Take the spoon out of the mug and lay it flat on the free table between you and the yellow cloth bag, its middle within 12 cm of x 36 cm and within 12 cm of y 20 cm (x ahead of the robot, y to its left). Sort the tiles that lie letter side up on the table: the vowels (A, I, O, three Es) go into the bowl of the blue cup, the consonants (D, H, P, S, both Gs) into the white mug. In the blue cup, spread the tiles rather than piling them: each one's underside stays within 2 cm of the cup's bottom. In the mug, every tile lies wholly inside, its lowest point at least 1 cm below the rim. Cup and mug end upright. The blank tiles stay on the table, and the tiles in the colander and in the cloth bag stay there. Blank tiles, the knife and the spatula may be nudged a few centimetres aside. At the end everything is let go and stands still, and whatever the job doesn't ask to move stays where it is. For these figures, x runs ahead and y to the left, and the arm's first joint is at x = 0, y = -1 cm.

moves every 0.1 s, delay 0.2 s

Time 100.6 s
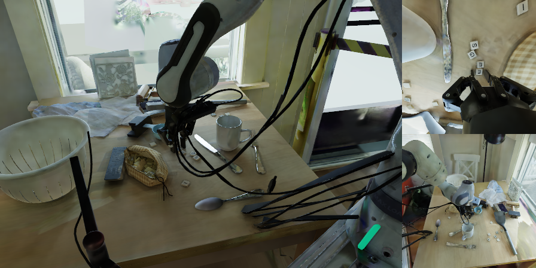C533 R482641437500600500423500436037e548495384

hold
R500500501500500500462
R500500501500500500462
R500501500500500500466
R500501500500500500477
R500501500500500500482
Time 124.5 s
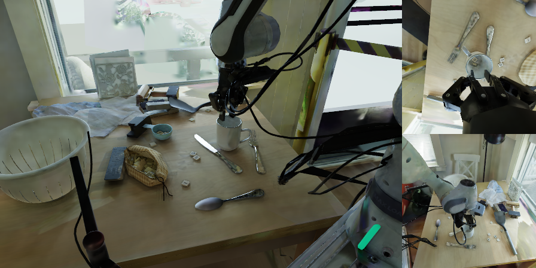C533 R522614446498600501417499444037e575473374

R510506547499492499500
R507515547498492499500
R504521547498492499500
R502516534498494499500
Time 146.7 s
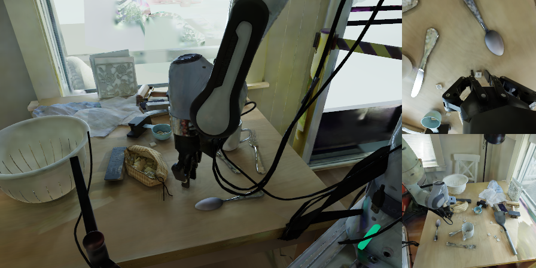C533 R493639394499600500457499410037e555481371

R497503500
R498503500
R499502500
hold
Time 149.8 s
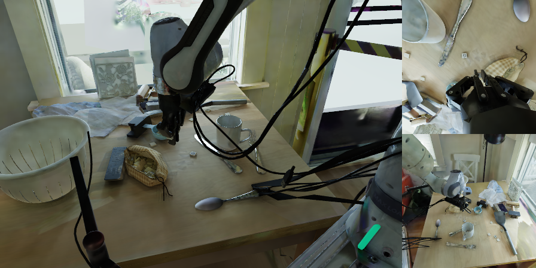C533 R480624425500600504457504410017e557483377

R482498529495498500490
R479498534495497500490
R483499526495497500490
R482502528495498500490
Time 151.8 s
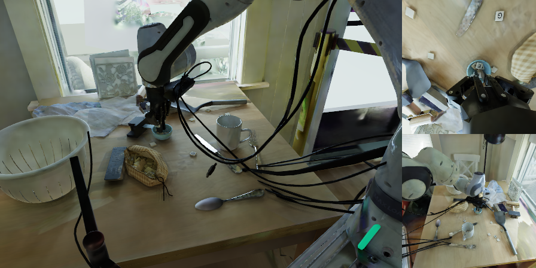C533 R466634456501600502459503409017e547507394

R497498501497498501490
R498497501497498501490
R498497500497498501490
R499497499497499501490
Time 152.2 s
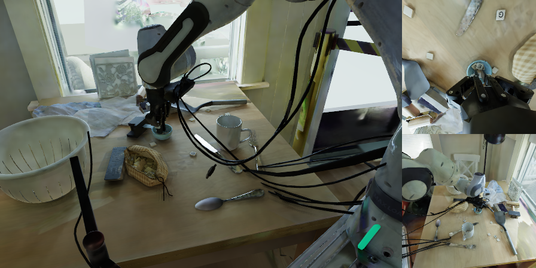C533 R466635456501600502460503408017e547508394

R500498498
R500499498
R500499498
R499500497
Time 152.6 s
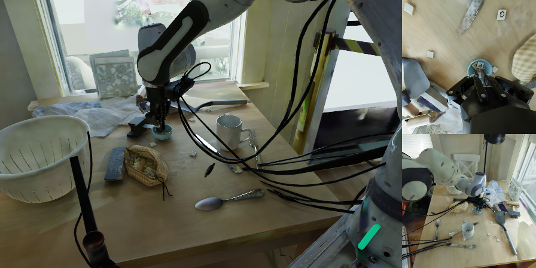C533 R466635457500600501461501408017e547508395

R499500498
hold
hold
hold
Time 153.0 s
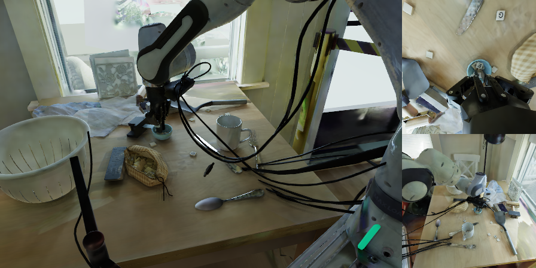C533 R465634456500600500461500408017e547508395

hold
R500500500500500500514
R500499500500500500512
R501492499500500500512
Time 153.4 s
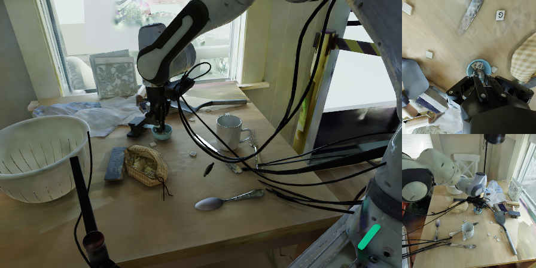C533 R465634456500600500461500408017e547508395

R501484499
R511478491
R522474483
R534475473501499499508
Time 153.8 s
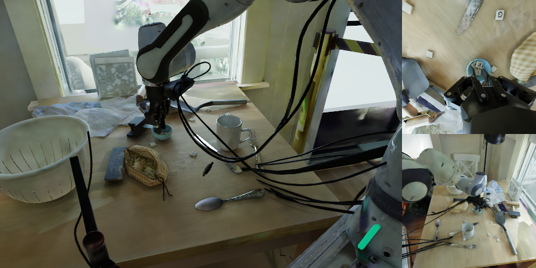C533 R465633456499600500461499408029e548507395

R544477465501498499508
R547480462501498500506
R549485461
R551489460
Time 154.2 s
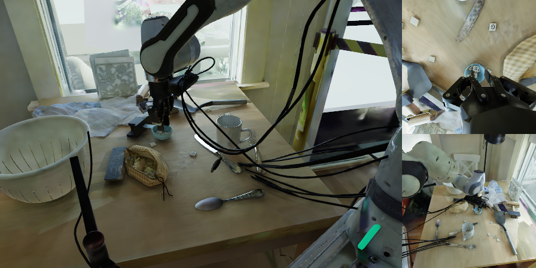C533 R470629451500600499462499408037e551500392

R551491461
R550498461
R549502462502499501500
R544504467
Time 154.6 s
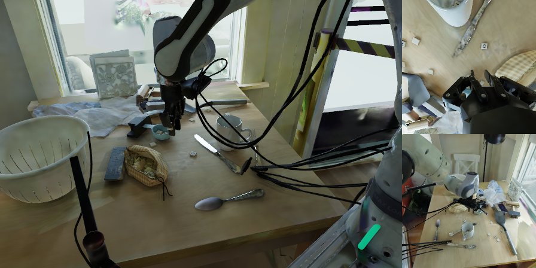C533 R481628441501600498463499407037e556491388

R536510474
R528513482
R522514488503499501500
R518511493503499501500
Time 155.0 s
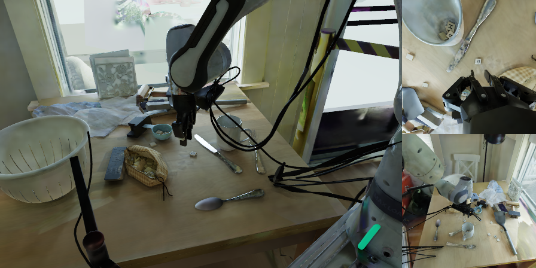C533 R490632432501600498464498407037e559487385

R514511497503500501500
R511511500503500501500
R509512501503500501500
R508512502503500501500
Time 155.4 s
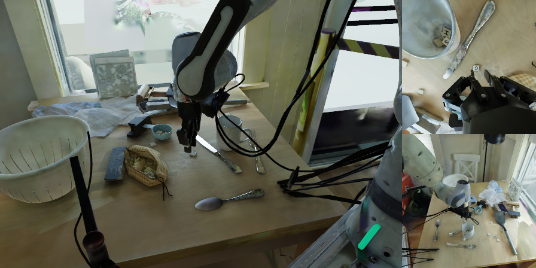C533 R493635429501600497464498407037e559487385

R507512502503500501500
R506511502503500501500
R506510502503500501500
R505507503504500500500
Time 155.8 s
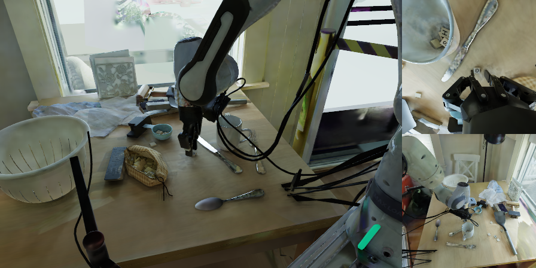C533 R493639429500600497464497407037e559488386

R505504503504500500500
R504502503504500500500
R504500503503501501500
R503500503503501501500
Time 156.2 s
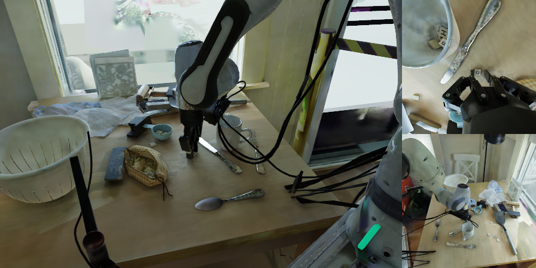C533 R494641429500600497465497406037e558489387

R503500503503501501500
R504501501503501500500
R504501499
R503500497
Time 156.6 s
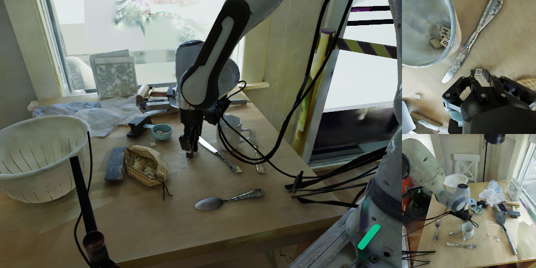C533 R494641430500600499465499406037e558489387

R502499497
R502499498
R502499498
R502499498
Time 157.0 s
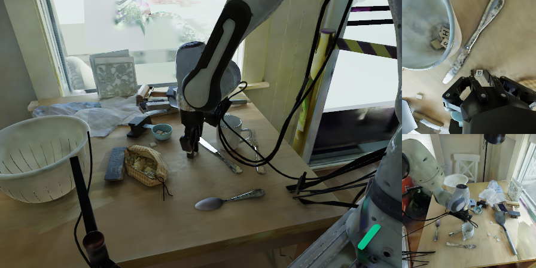C533 R494641430500600500464500407037e557489387

R502499498
R502499498
R501499499
hold
hold
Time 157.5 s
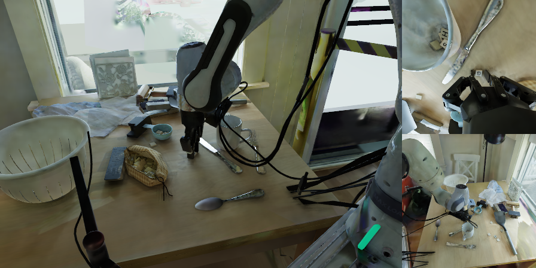C533 R495641430500600500464500407037e558489387

hold
R500499501500500500462
R500499501500500500462
R500500500500500500466
